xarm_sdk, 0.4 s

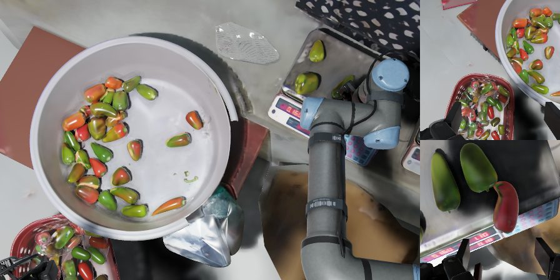R 472 -623 213, 0 0 -100, -96 -27 0, 72. L 380 266 479, 49 1 -87, -1 -100 -1, 88. Camera 245 -100 1609, 21 -8 -97, -37 -93 0
right.set_servo_cartesian([472.0, -622.5, 212.9, -180.0, -0.3, -74.1])
right.set_gripper_position(699)
left.set_servo_cartesian([380.3, 266.3, 478.9, -179.2, -29.4, -1.0])
left.set_gripper_position(850)

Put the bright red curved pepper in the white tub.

right.set_servo_cartesian([471.6, -635.6, 202.6, -179.9, -0.3, -74.7])
